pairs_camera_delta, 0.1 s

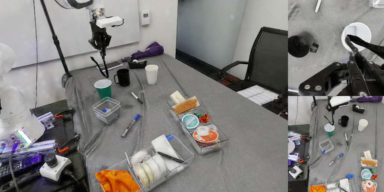R -221 -228 923, 5 85 53, -63 44 -64, 8. Camera 610, -6 -82 -57

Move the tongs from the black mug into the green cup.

position x=-9 y=+8 z=-8 rotation rx=+0.7 ry=+2.0 rz=+2.5 grip=-8
